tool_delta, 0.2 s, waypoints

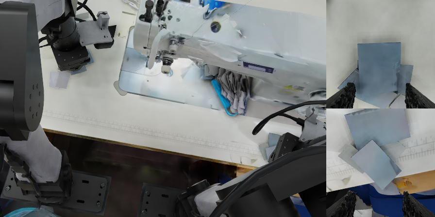R 345 659 79, -2 100 -1, 90 1 -43, 49. L -132 686 320, 0 100 0, 40 0 -92, 52. Camera 708, 11 95 28, 99 -12 0

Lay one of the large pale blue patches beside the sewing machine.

R505501494498504467499 L500501501499500500499
